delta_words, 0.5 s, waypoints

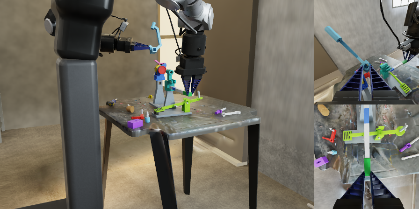R 129 204 1127, -8 96 25, 93 -2 36, 16. L -43 29 1387, 100 5 -2, -3 22 -98, 20. Camera 325, 0 22 98, 100 0 0

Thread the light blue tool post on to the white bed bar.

R right 0 tipaway 0 close 16 L left 7 down 59 near 30 tipaway 9 cw 5 tipleft 5 close 20
